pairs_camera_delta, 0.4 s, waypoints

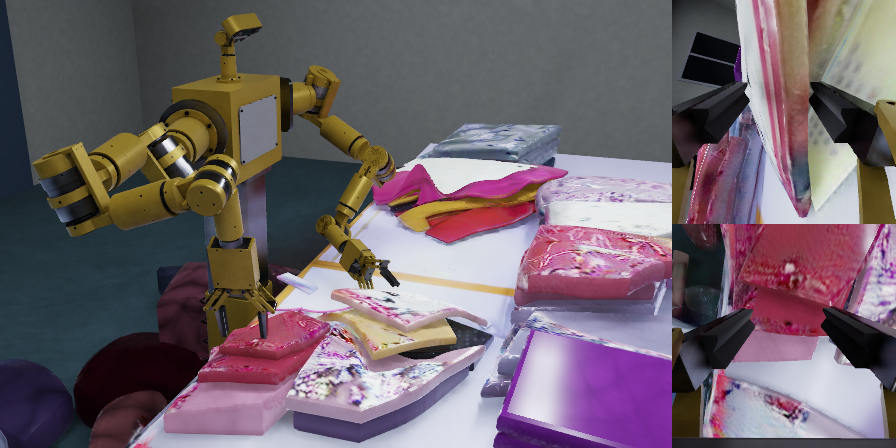R -184 220 1426, 4 83 56, 99 3 -11, 69. L 143 190 1872, 47 50 -73, -35 86 37, 61. Camera 877, 0 -94 -34

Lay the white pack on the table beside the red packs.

R: position x=+0 y=+0 z=+0 rotation rx=-0.1 ry=-0.1 rz=+0.0 grip=+1 | L: position x=-7 y=-15 z=-1 rotation rx=-5.3 ry=+1.4 rz=-2.7 grip=-25
